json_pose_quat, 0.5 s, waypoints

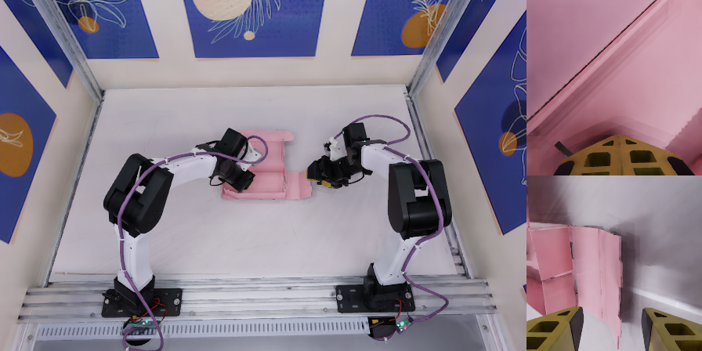R 343 -174 42, 14 59 -79, -3 -80 -60, 41. L 354 36 15, 20 -37 -91, -69 -71 14, 0. Camera -179 -11 955, 51 -1 -86, -2 -100 0
{"right": {"position": [0.343, -0.174, 0.042], "rotation": [0.317, -0.946, 0.036, -0.062], "gripper": 0.041}, "left": {"position": [0.354, 0.036, 0.015], "rotation": [0.140, 0.909, -0.355, 0.165], "gripper": 0.000}}

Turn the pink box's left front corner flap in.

{"right": {"position": [0.332, -0.150, 0.084], "rotation": [0.203, -0.975, 0.034, -0.083], "gripper": 0.029}, "left": {"position": [0.345, 0.042, 0.007], "rotation": [0.135, 0.915, -0.354, 0.141]}}
